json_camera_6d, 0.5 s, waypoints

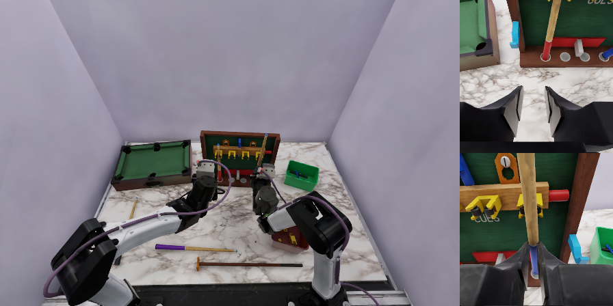R 120 66 881, 6 -82 57, 100 7 -2, 14. L -86 128 828, 6 -41 91, 100 4 -5, 31. Camera 840, 1 -68 -73
{"right": {"position": [0.120, 0.066, 0.881], "rotation": [0.025, -0.571, -0.821, 0.998, 0.065, -0.015], "gripper": 0.014}, "left": {"position": [-0.086, 0.128, 0.828], "rotation": [0.016, -0.912, -0.410, 0.998, 0.038, -0.047], "gripper": 0.031}}

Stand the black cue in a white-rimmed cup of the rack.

{"right": {"position": [0.120, 0.064, 0.879], "rotation": [0.032, -0.561, -0.827, 0.998, 0.070, -0.009], "gripper": 0.000}, "left": {"position": [-0.156, 0.184, 0.819], "rotation": [0.026, -0.996, -0.083, 0.999, 0.030, -0.042], "gripper": 0.032}}
